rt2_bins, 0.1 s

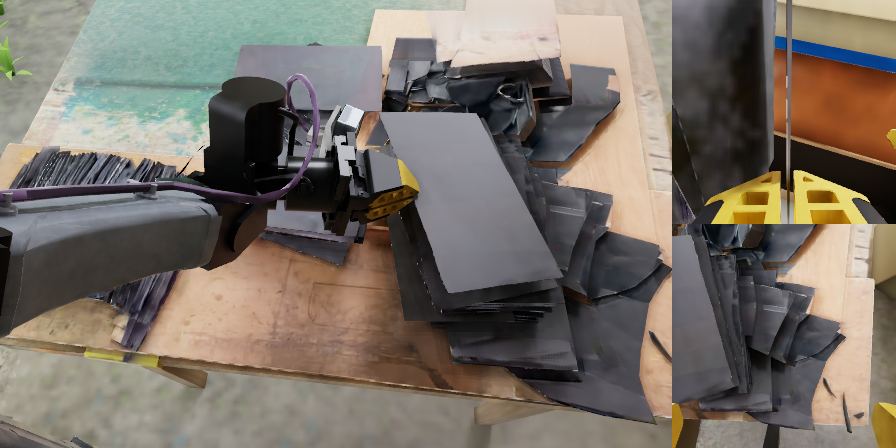R 270 -275 317, 47 1 -88, -1 -100 -2, 93. L 331 -43 162, 15 -96 -22, 11 -21 97, 2. Camera 67 -5 568, 47 8 -88, 8 -100 -5

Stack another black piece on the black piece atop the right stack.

0 128 128 128 128 128 128 0 128 128 125 128 129 128 255
